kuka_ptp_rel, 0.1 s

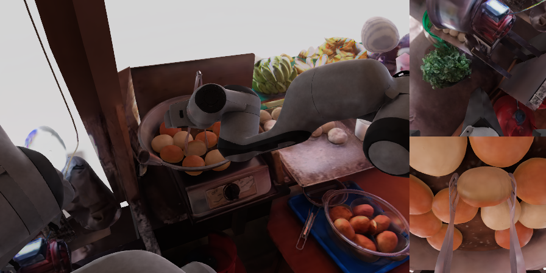R joints 50 24 -13 -103 -45 152 -60, 583 137 285, 65 1 -76, -1 100 0, 57. L joints 32 -59 15 -153 13 95 35, 154 512 408, 0 -1 -100, 75 -66 0, 78. Camera -242 279 983, 72 -15 -67, -20 -98 0

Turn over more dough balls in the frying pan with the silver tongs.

R: PTP_REL {A1 0.03, A2 0.13, A3 -0.04, A4 0.03, A5 -0.02, A6 0.06, A7 0.11}
R: GRIP(56.3)
